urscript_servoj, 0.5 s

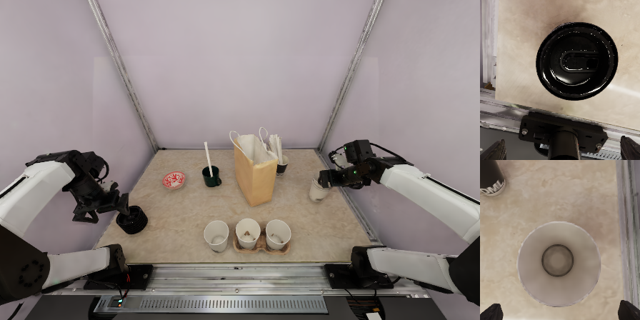R joints 3 64 52 -44 2 0, 294 -388 171, 56 0 -83, 4 -100 3, 94. L joints 18 63 58 -85 0 0, 144 445 159, -1 0 -100, 30 -95 -1, 94. Camera -155 -4 663, 77 0 -64, 0 -100 0
servoj([0.0607, 1.1180, 0.9068, -0.7632, 0.0353, 0.0001]) # right
rq_move(1) # right
servoj([0.3079, 1.1027, 1.0159, -1.4826, -0.0022, -0.0037]) # left
rq_move(2) # left

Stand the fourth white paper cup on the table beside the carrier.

servoj([0.0321, 1.1347, 0.8832, -0.7125, -0.0022, -0.0091]) # right
rq_move(0) # right
rq_move(1) # left
